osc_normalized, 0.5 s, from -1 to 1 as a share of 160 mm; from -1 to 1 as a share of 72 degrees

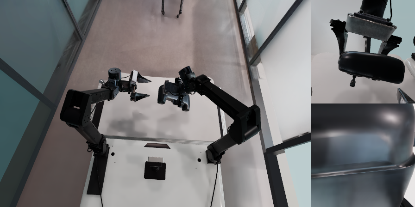R 302 -76 135, 23 41 -88, 97 -7 22, 79. L 301 64 189, -1 -100 -7, -100 0 3, 87. Camera -174 5 920, 47 2 -88, 6 -100 1

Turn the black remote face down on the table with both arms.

[0.009, -0.021, -0.390, -0.399, -0.046, -0.051, 0.12, 0.000, 0.000, 0.000, 0.001, 0.001, -0.002, -1.00]
